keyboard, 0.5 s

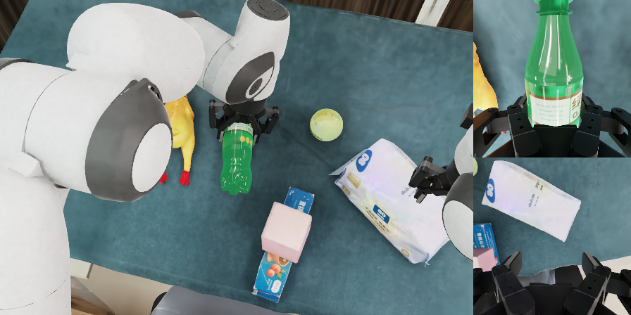R 320 793 304, 0 100 0, 89 0 -45, 75. L 2 1008 542, -14 97 -18, 99 14 -4, 56. Camera 1037, 0 90 44, 100 0 0

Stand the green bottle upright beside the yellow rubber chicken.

L> x41
